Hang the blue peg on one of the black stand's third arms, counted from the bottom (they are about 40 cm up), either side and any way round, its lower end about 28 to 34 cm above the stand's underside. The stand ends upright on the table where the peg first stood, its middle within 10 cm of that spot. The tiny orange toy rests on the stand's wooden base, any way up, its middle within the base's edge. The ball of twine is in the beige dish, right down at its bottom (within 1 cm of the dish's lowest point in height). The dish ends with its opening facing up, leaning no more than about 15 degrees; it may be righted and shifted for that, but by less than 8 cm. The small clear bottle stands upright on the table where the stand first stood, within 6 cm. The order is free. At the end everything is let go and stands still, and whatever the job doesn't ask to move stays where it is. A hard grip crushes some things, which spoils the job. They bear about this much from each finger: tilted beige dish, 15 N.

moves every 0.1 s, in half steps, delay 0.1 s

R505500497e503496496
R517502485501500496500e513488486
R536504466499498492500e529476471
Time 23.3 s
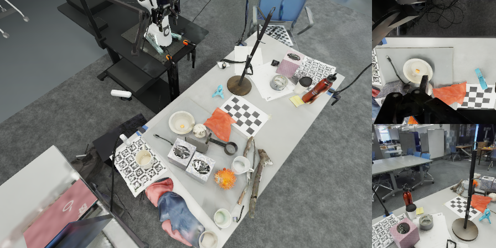C562 R482645462507598480572509568087e431577585

R561506442498498487500e549460450
R580510416497498483500e572446427
R592518390497498481500e592438402
R599530365495500481500e611436377
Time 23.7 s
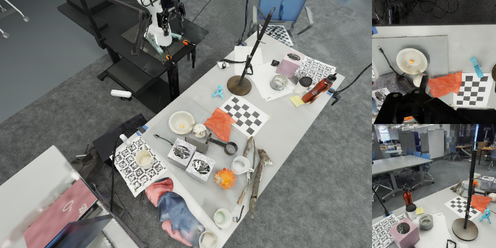C562 R493646455516596478573503568087e436573578

R599546343493504481500e623440355
R596566324493508481500e630452334
R586588310491512480500e634468316
R571610303489516482500e630490301
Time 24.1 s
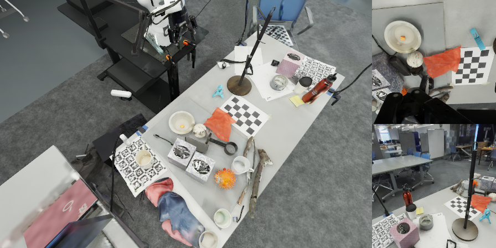C562 R509655431529592472576496564087e453566557

R553632302489522484500e623512294
R531654309488526488500e613536292
R509670323489530492500e602556297
R485684341489534496500e587576304
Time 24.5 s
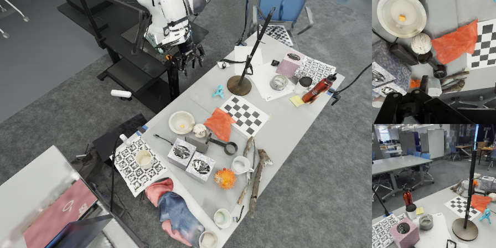C562 R514674409531588464583493555087e467568534

R467688362490536500500e574590318
R451688388491536503500e559598336
R442678413493534507500e545602356
R438662434495532507500e533598378
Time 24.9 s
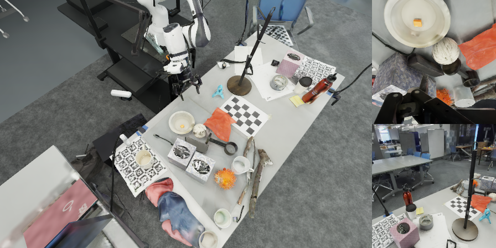C562 R505707394521587456594496535087e478581509

R443636452495526507500e523588401
R453604465495520507500e513572423
R469566470495514505500e507552448
R484530475495508503500e501530470
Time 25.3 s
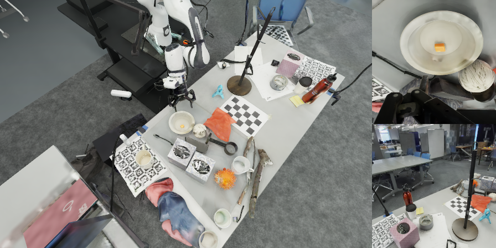C562 R498724392512588455597499525087e481590498

R494506477
R499492480
R501490484
R500492486
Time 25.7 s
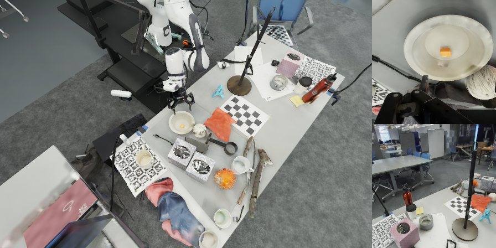C562 R497725390511588454597500524087e481592495

R498492487
R500494490
R499498494
hold
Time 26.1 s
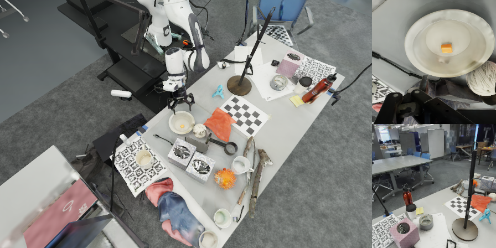C562 R497724389511587453597500524087e481592495

hold
hold
hold
hold
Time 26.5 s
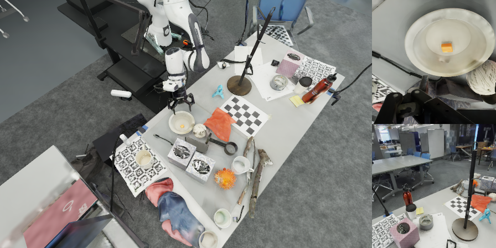C562 R497724389511587453597500523087e481592495

hold
hold
hold
R497520493504502501460
R494540489510506502460
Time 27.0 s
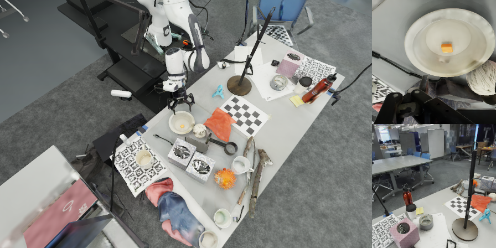C562 R497725389511587453597500523078e482594494

R492566478514508502460
R497586473516508503466
R501578472514506502476
R504580468510504502486
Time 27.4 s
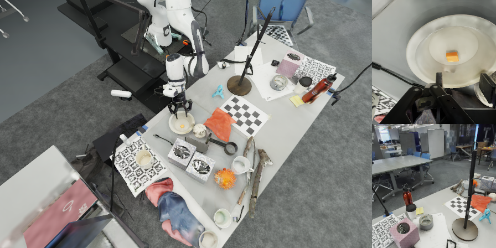C562 R496734387508590457598500519043e486600491

R507578463508502501500
R508564467
R507552471
R508536477
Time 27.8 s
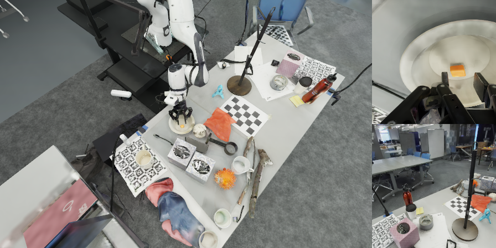C562 R496745383506591459599501517039e489608487

R507526481
R506514487
R504506490
R503500496502500498461
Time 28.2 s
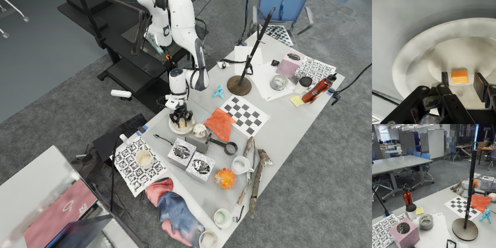C562 R496748381506591459599501517037e490613485

R502498498502500498461
R502498500504500499464
R502498500504500499474
R502498500502498498477
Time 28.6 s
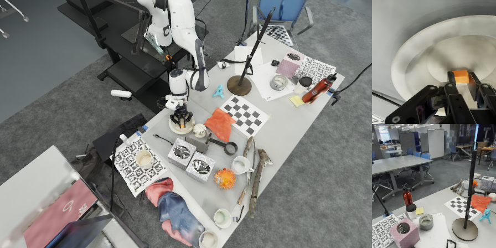C562 R496748380507591459599500517023e490613485

R502498500502498500477
R504500503502498500477
hold
hold
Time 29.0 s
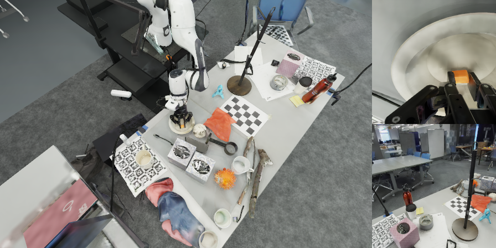C562 R497748380507592460598500518023e491613485

hold
hold
R499482504
R501464504
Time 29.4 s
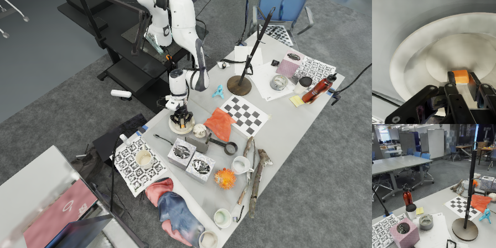C562 R497748380507591460598501518023e491612486

R505432509
R507404516
R508388526
R506382536
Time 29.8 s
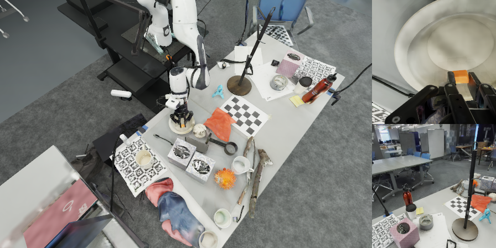C562 R498739378506591459598501518023e493608489

R503400539
R501420541
R497452538
R494476533
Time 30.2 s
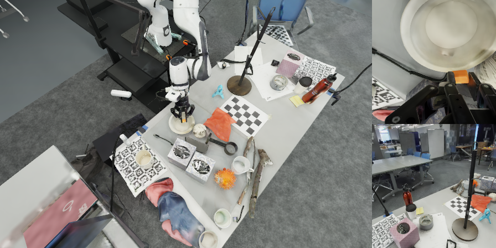C562 R499725380507591459598501518023e494600495

R493492529
R494498523
R495496517
R500492510
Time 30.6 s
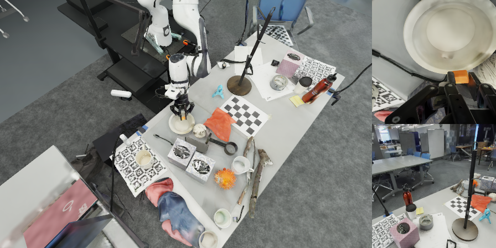C562 R498725383506592460598501518023e494597497

R501492504
R504494501
R502498498
R503502496
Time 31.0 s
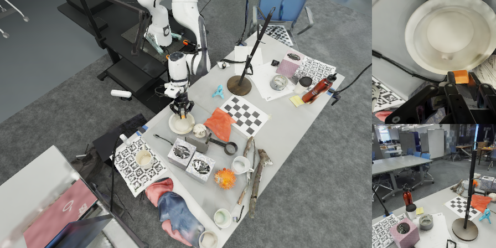C562 R498724383507592460598500518023e493596498

R503504496
R503504496
R501504496
R501504496
R499502496
R499502496
R499502496
R514498515500496500490
R526492535500490500490
R543484556500484500490
